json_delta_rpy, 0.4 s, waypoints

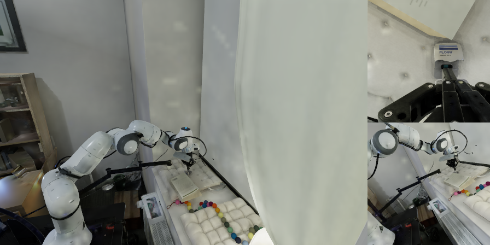R 675 394 109, 8 7 -99, -69 73 0, 0. Camera 392 -695 896, 21 92 -34, 98 -22 0

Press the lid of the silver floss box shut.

{"arm": {"position": {"x": -16.0, "y": -11.1, "z": -5.8}, "rotation": {"roll": -0.2, "pitch": 0.3, "yaw": 0.3}}}
